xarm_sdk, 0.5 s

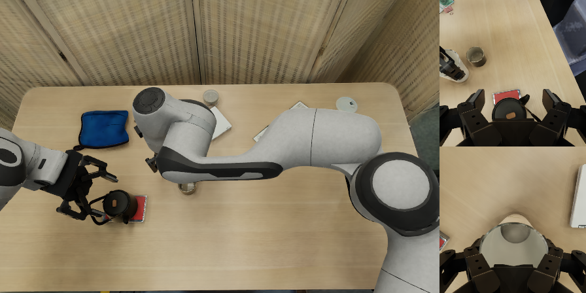R 525 108 66, -1 1 -100, 58 -82 -1, 67. L 390 248 190, -15 -55 -82, -97 26 0, 78. Camera 189 -30 880, 42 -1 -91, -5 -100 -1
right.set_servo_cartesian([525.1, 107.8, 65.7, -179.3, 0.2, 35.2])
right.set_gripper_position(668)
left.set_servo_cartesian([389.9, 247.8, 189.8, 179.8, -35.0, -104.7])
left.set_gripper_position(779)

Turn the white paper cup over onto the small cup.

right.set_servo_cartesian([526.4, 105.6, 65.6, -179.9, 0.2, 35.0])
right.set_gripper_position(670)
left.set_servo_cartesian([389.9, 247.7, 190.0, 179.7, -35.0, -104.7])
left.set_gripper_position(776)
